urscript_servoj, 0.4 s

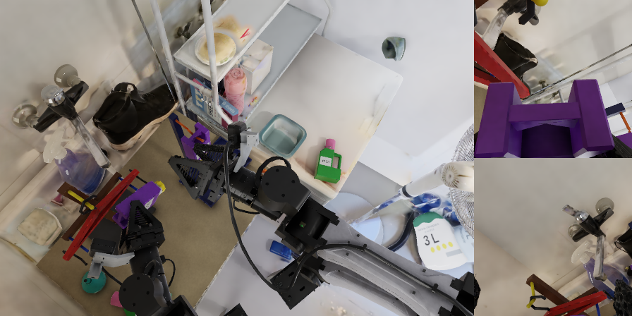R joints 18 45 25 22 -8 48, 304 -27 469, 90 43 3, 31 -60 -74, 93. L joints 5 63 5 55 19 -57, 318 123 346, 97 -24 -6, -8 -51 85, 57. Camera 71 30 987, 32 -23 -92, -58 -81 0
servoj([0.3139, 0.7872, 0.4394, 0.3866, -0.1391, 0.8328]) # right
rq_move(2) # right
servoj([0.0950, 1.0970, 0.0843, 0.9556, 0.3270, -0.9998]) # left
rq_move(100) # left

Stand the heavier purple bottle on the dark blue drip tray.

servoj([0.3180, 0.9046, 0.3925, 0.7075, -0.1795, 1.2036]) # right
rq_move(0) # right
servoj([-0.0673, 1.1827, 0.2392, 1.1664, 0.1349, -1.3515]) # left
rq_move(210) # left
